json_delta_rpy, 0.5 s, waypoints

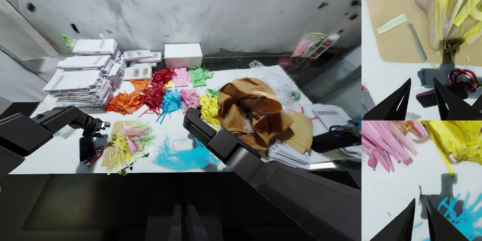R 525 -53 38, 14 -8 -99, -46 -89 0, 23. L 465 525 44, 0 -4 -100, -99 -13 0, 50. Base. Camera 218 27 641, 49 0 -87, 0 -100 0

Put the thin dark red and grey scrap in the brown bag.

{"right": {"position": {"x": 3.4, "y": -1.5, "z": -12.0}, "rotation": {"roll": -0.2, "pitch": -0.3, "yaw": -0.2}, "grip": 0.24}, "left": {"position": {"x": 0.0, "y": -0.1, "z": -0.1}}}
